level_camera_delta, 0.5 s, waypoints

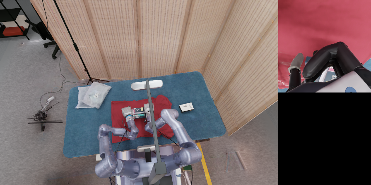R 34 1298 600, -23 97 -2, -11 -1 99, 92, tips -12 79 141, -17 162 140, -22 84 85, -39 81 76, -54 84 60. L -102 1299 580, 34 93 11, -31 -1 95, 99, tips 9 76 142, 17 165 139, 25 83 89, 39 87 72, 55 88 60. Camera 1376, -2 85 53, 100 2 0

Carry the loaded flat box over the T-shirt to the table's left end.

R501500500500501503483t500500500i500499500l500500500 L523500511499515500505t500500500i500499500r500500500
